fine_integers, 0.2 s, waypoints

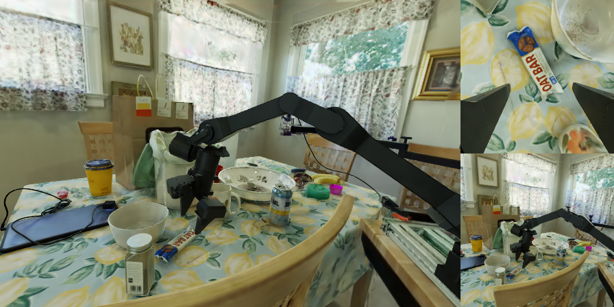R 525 -127 63, 21 8 -97, 70 -71 9, 84. Camera 365 348 356, 14 -97 -21, -99 -16 7
52507,-12662,6323,28800,11888,3619,8386

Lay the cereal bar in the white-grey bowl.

53001,-12583,4823,28738,12082,3531,8552
